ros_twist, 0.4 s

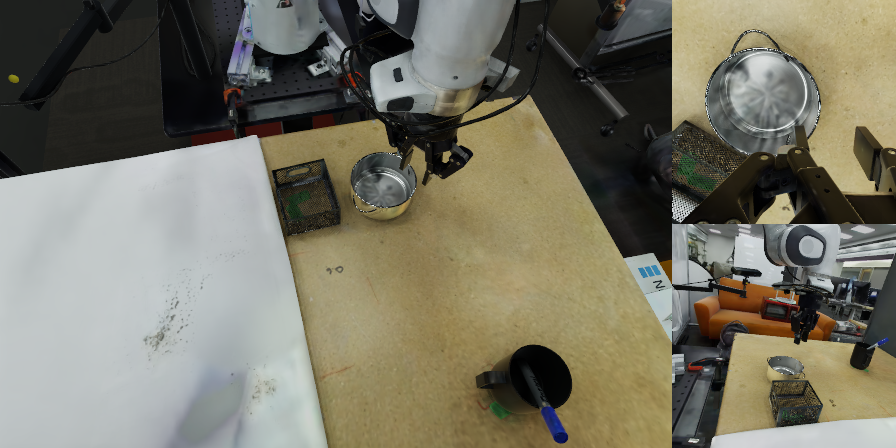R 456 142 136, 0 0 -100, 79 61 0, 40. Camera 820 -67 701, -46 10 -88, 21 98 0

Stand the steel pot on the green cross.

finished: true
